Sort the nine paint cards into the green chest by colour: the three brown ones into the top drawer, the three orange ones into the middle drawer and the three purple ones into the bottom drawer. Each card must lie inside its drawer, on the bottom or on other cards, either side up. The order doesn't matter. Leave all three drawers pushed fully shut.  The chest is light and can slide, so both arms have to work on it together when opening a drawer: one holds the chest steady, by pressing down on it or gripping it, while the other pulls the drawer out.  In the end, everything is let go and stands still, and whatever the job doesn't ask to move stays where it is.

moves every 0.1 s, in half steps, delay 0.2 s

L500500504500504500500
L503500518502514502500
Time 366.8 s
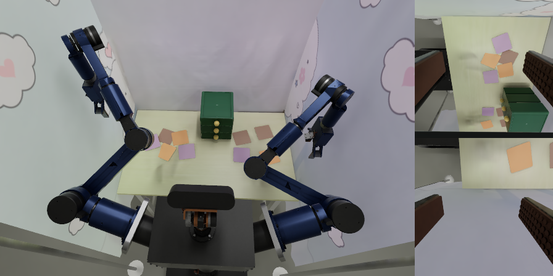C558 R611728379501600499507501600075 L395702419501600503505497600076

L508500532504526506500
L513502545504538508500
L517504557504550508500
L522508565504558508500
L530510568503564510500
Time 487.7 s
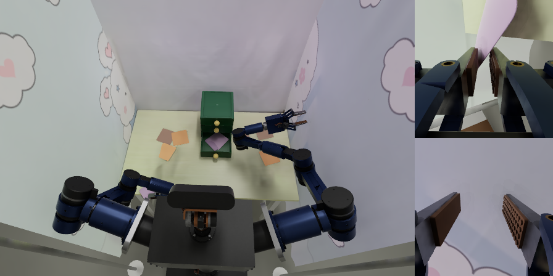C558 R621733428596473507527584453046 L422811358410542507542591496010

L500474500
L500474500
L500472502
L500484502
hold
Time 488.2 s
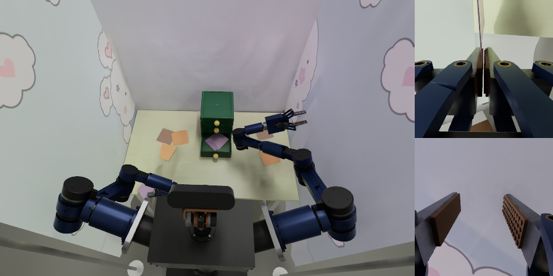C558 R621733428596473507527584453046 L422804358410542507542591496001

hold
hold
L504502508500502498500
L515506525500508494500
L531508548499518488500
L548508569501528484500
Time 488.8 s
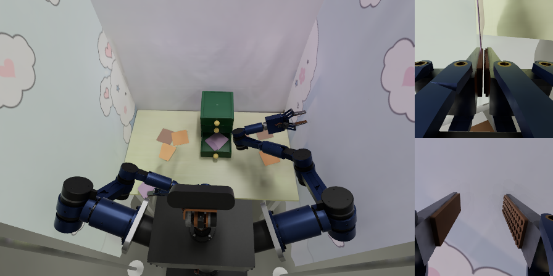C558 R621733428596473507527584453046 L423803360410543509543590495001

L565504587503536482500
L582494600505542480500
L596480609507548482500
L606464610507554486500
L614450604511556489500
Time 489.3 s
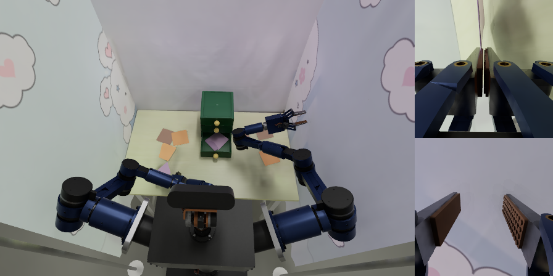C558 R621733428596473507527584453046 L440803382426557537553582480001

L616436596514556493500
L611428580514552495500
L602426564516546499500
L585432547516538501500
L564446530512526501500
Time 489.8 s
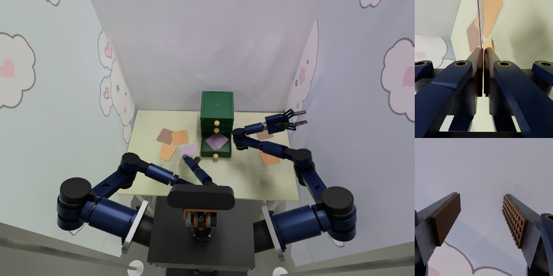C558 R621733428596473507527584453046 L471788408460555574543582463001

L535468516506514502500
L512488505502506502500
hold
hold
hold
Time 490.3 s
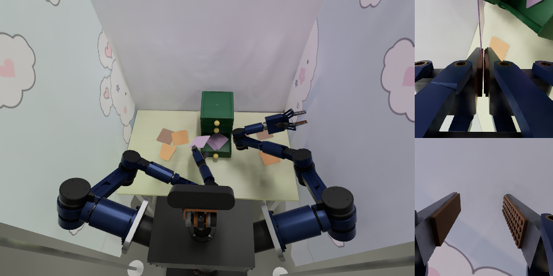C558 R621733428596473507527584453046 L482778414473548583535585462001

hold
L504504506498504500500
L517512519494514506500
L530518536491528513500
L541520548487540517500
L547520553487546521500
L549514553491548521500
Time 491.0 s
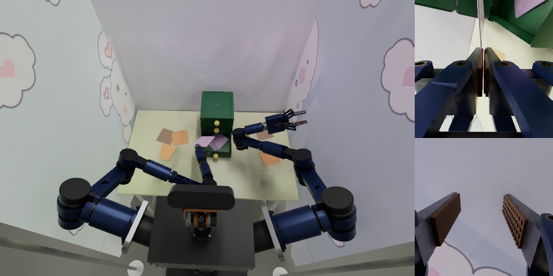C558 R621733428596473507527584453046 L488781419484552584522584451001

L547508545495548520500
L538502538497542518500
L528500529499532514500
L515496515500520508500
L502498506500506502500
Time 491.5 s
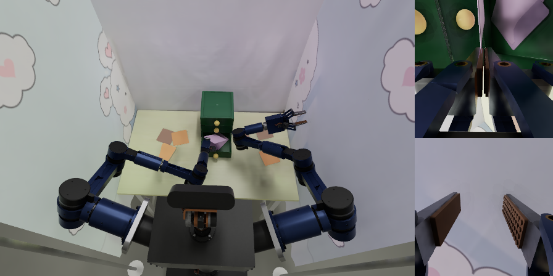C558 R621733428596473507527584453046 L501785431511558581482581444001

hold
hold
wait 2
L502510508
L503518516498500500500
L501520518496500502500
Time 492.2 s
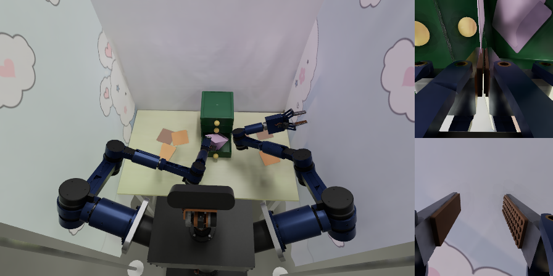C558 R621733428596473507527584453046 L503785432514558580477580445001

L501520518
L503520518498500500500
L503522516496500500500
L501522516
L501512510
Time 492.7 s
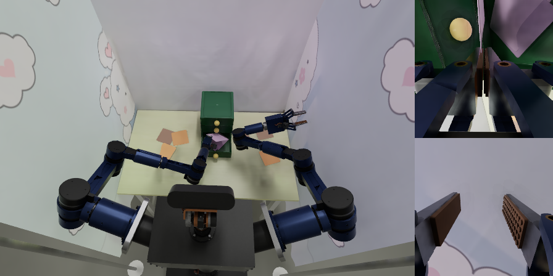C558 R621733428596473507527584453046 L504790437514560578476579443001

L501512510496500502500
L503518516
L503520518496500500500
L503522516
L503520518498500500500
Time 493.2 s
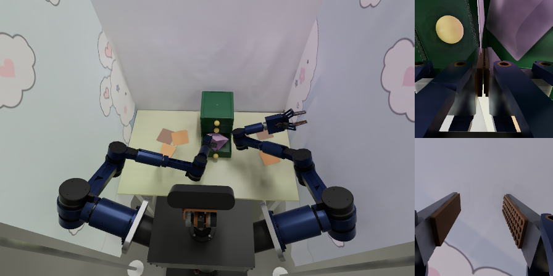C558 R621733428596473507527584453046 L504795441514563576476577441001

L503520516496500502500
L501516514
L503512510
L502506504500500500540
L500502500500500500540
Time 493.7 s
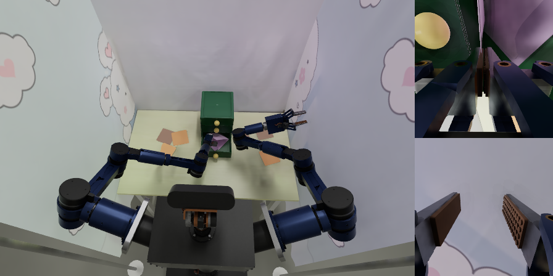C558 R621733428596473507527584453046 L505800445513565575475575439001

L500500500500500500533
L500500500500500500514
hold
hold
hold
